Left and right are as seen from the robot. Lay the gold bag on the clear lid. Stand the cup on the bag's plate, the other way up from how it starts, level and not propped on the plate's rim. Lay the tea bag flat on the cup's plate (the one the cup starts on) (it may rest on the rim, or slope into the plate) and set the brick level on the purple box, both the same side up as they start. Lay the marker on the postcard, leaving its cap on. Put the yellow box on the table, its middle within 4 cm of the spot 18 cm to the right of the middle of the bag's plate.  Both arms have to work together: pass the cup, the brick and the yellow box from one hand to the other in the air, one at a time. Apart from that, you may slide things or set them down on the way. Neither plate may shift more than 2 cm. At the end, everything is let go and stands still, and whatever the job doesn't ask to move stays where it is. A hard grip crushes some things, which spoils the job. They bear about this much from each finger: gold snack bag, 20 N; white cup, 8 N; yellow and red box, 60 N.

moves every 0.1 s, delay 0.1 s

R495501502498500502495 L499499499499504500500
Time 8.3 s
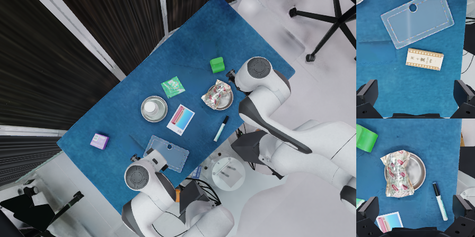C584 R563799311502600502571500430085e644715225 L469797229498600500567502426085e551715141

R490502505496500504495 L499499499499507499500
R478513509491501509495 L498501497497517498500
R467524512487501513500 L496503495496526496500
R458546513484500515500 L495511492494535494500
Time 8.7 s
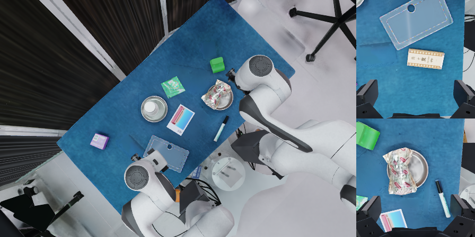C584 R560800313495600498570502428080e642713228 L469797229498600500558501419085e549715140

R453564512482499514500 L492518491492542493500
R456576506484499511500 L491529492491546491500
R462582500487499508500 L490536493491547490500
R471574496491499505500 L490545493491548489500
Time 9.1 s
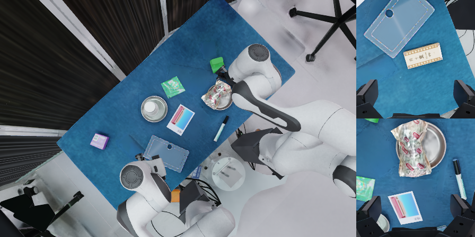C584 R548818315481597484569501428080e632708242 L468802226504600495518494402085e543713141

R478563493494499504500 L489550493492548489500
R485543493496499503500 L488559494494548489500
R489528494498500503500 L489566493495547489500
R493515496 L490576492495546488500
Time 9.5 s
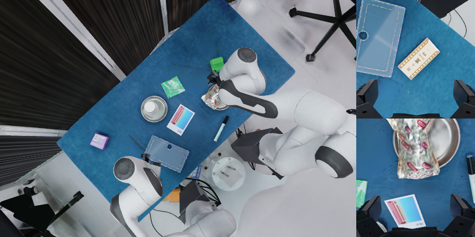C584 R543833314480596479570499428080e622706253 L466816224510599487469491405085e532709148

R495507497 L492583491495545488500
R497504498 L492588491496541488500
R498504498 L492591492496537489500
R498504498 L493586492496529491500
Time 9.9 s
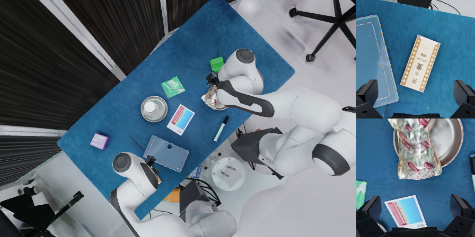C584 R543834314480596479569499428080e620706255 L464839222515597481432496427085e521707163

R498504497 L495580494497523492500
R498504497 L497565497497516494500
R499504498 L498553498498511495500
R499503499 L497536500499507496500
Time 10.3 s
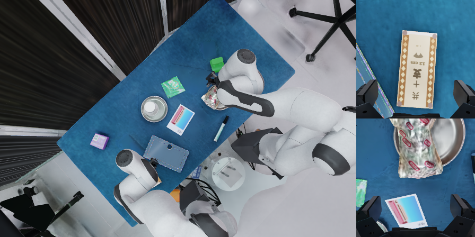C584 R542835313478595479570500428080e620706255 L463859220516596475418498442085e511709182

L497524503500504497500
L497514504500503498500
L499508504
L500505504
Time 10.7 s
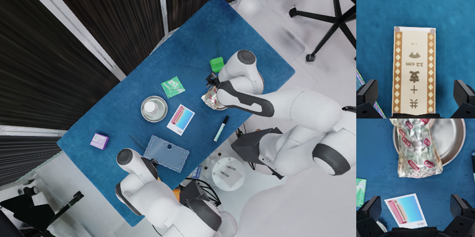C584 R542835313477595479570500428080e620706255 L463864219516595474417499445085e508711189

L501505504
L501505504
L501505503
L501505503
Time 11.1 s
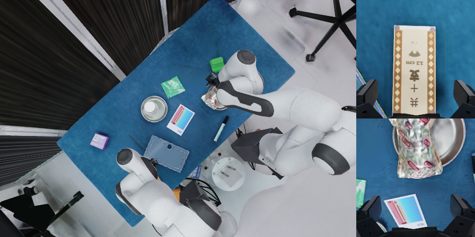C584 R542836313478595479570500428080e620706255 L463864220517595474416500445085e508712189

L500505502
L499504501
L499502500
hold
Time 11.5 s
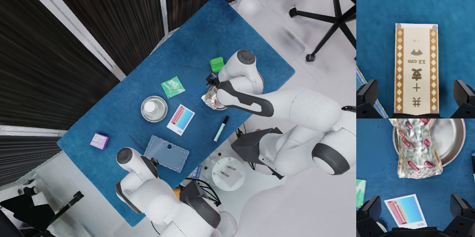C584 R542835313477595479570500428080e620706255 L463866220517595474416500446085e507712191

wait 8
L501500500
L501501500
L501505500
L501509499
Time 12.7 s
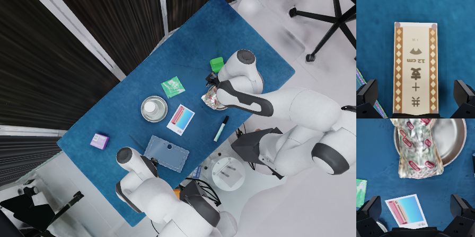C584 R542835313478595479570500428080e620706255 L462866220517595474416500446085e507712191

L501514498
L501517497
L502518497
L502517496
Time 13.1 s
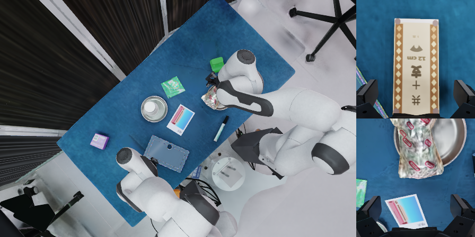C584 R542835313478595479570500428080e620706255 L462868221517595475416500445085e506713193

L501513497
L501509497
L500506498
L500504498
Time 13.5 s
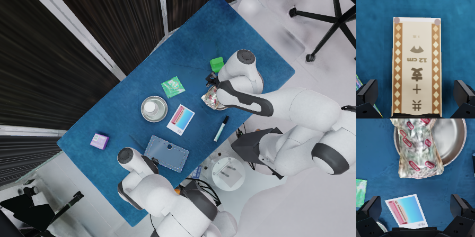C584 R542835313478595479570500428080e620706255 L463870220517595474416500446085e505714195

L500504499
L500504499
L500504498
L499504498
L499503498
L499502499
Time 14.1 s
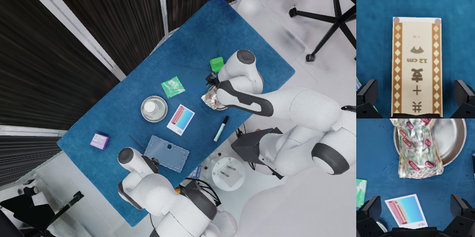C584 R542835313478595479570500428080e620706255 L463871220517595474416500446085e505714196

L499500500500500500460
L499500501500500500460
L499499502500500500460
L499499501500500500460
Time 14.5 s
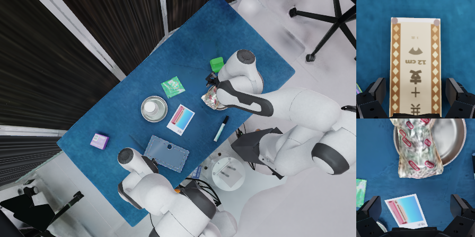C584 R542835313478595479570500428080e620706255 L463871220517595474416500446054e504715196

L499497501500500500460
L500496501500500500460
L501489501500499500460
L502482502500499500460e506491480
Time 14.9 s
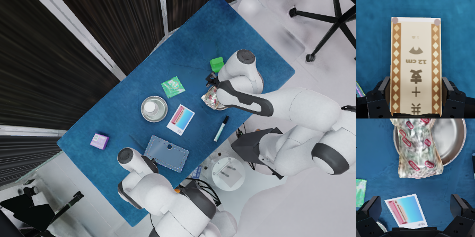C584 R542835313478595479570500428080e620706255 L462871220517595474416500446052e504714196

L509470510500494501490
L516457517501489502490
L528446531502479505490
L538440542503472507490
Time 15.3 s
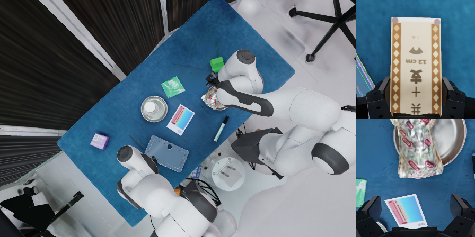C584 R542835313478595479570500428080e620706255 L465866225518595476421500439052e507713192

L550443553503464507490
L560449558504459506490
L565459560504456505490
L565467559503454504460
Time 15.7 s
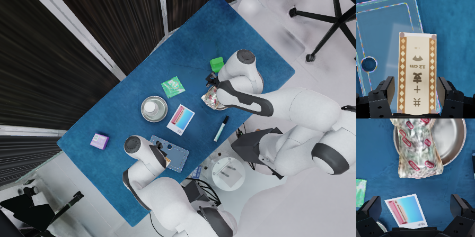C584 R542835313478595479570500428080e620706255 L478852245519597487450498413041e515709184

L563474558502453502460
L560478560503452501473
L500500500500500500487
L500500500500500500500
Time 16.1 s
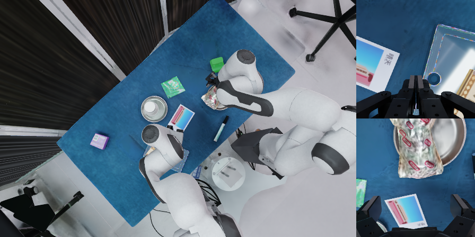C584 R542835313478595479570500428080e620706255 L496847263520598498488501401002e519708182

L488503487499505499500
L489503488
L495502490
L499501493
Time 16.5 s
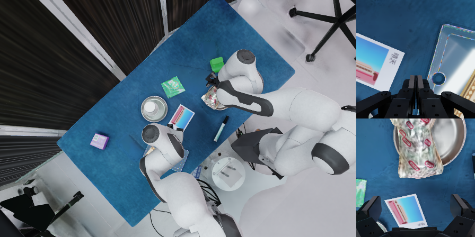C584 R542835313478595479570500428080e620706255 L493848261521598498484501401002e519708183

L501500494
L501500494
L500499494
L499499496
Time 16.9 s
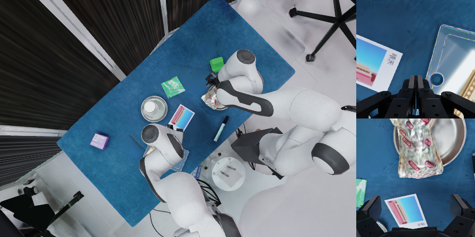C584 R542835313478595479570500428080e620706255 L493848260521598497484501401002e519708183

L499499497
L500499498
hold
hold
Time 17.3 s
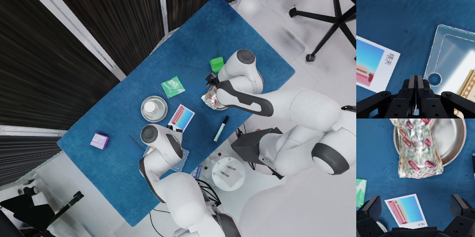C584 R542835313478595479570500428080e620706255 L493848260522598496483500401002e519708183

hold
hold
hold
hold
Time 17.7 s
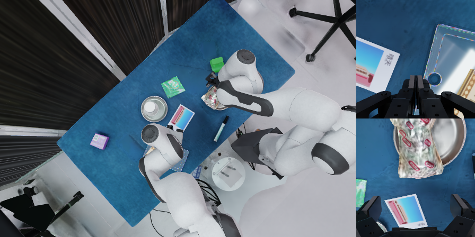C584 R542835313478595479570500428080e620706255 L493848259521598496483500402002e519708183

L496497496500501500540
L492496493499504500540
L481496484499511499540
L471497477499517497540
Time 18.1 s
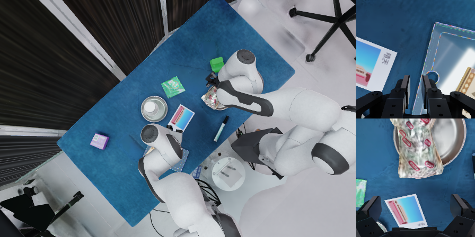C584 R542835313478595479570500428080e620706255 L491848257521598494479498402027e518708183

L457504470498524495540
L447512464498528494540
L447525466498527494535
L451537470497526494524
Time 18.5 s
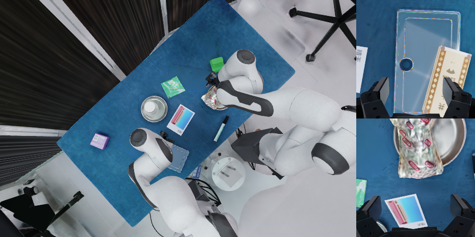C584 R542835313478595479570500428080e620706255 L479849246522597487456499410073e515709184

L462543480496521495512
L471544488496516496500
L480537497498511497500
L485529502499507499500
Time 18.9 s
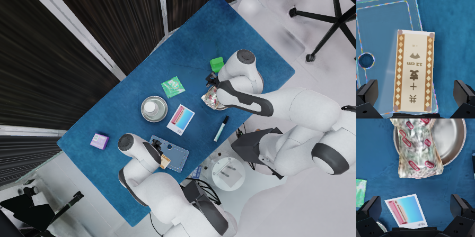C584 R542835313478595479570500428080e620706255 L470859239524595480441498419085e510711191

L489518505500504499500
L491510506
L492506506
L493505506
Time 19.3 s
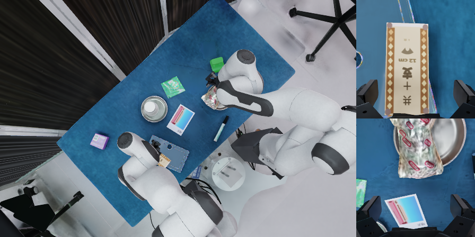C584 R542835313478595479570500428080e620706255 L469862239524595478439497421085e508713195

L494505505
L495506504
L497506504
L500505504
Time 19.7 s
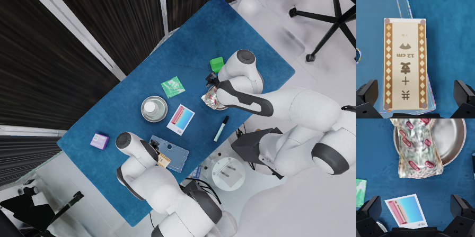C584 R542835313478595479570500428080e620706255 L467863239524595479438498422085e507714196

L502503504
L503501503
L502499502
L501498501
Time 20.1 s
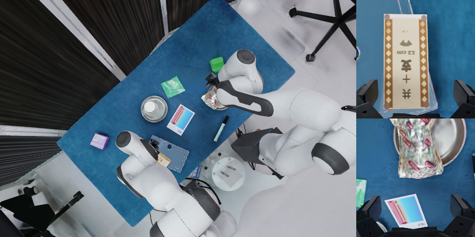C584 R542835313478595479570500428080e620706255 L467864240524595478438498422085e506715197

L501498500
L500498499
L500498499
L500498499
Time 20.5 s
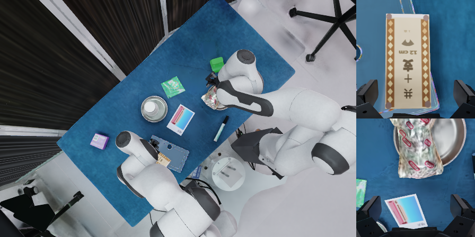C584 R542835313478595479570500428080e620706255 L467864240524595479438498421085e506715197

L501498499
L501498499
L501498499
L501498499
L501499500
L502500502
L503502504501499500500
L505505505
L505509506502499500500
L506512505
L505514503
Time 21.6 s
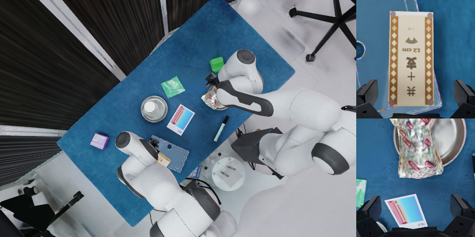C584 R542835313478595479570500428080e620706255 L468864242525595482439500420085e506715198

L504515500
L503513500
L503512500
L503510500
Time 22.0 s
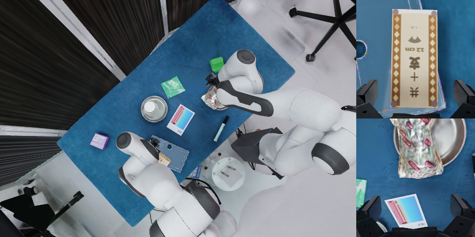C584 R542835313478595479570500428080e620706255 L468866242525595482439501420085e506715198

L503509500
L502508500
L502508500
L502508500
L502506500
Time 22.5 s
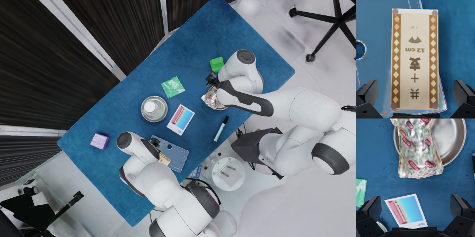C584 R542835313478595479570500428080e620706255 L469867242525595482439500421085e505716199

L501503500
L500501501
L499499502500500500460
L498498502500500500460
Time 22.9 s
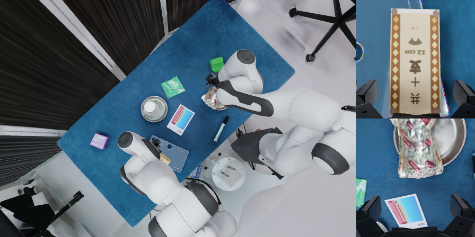C584 R542835313478595479570500428080e620706255 L469869242525595481439500421082e505716201

L499498502500500500460
L499497502500500500460
L499495501500500500460
L500493500500500500460
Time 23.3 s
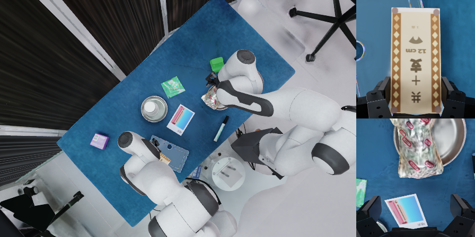C584 R542835313478595479570500428080e620706255 L469868242524595481439500421052e505716200

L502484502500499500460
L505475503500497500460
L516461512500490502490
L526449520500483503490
